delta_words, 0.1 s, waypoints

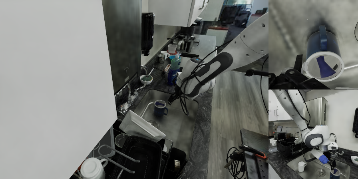R 261 614 700, -15 97 20, -74 2 -68, 88. Camera 667, -1 59 81, 100 2 0

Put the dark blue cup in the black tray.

R left 20 down 42 away 24 ccw 1 tipleft 1
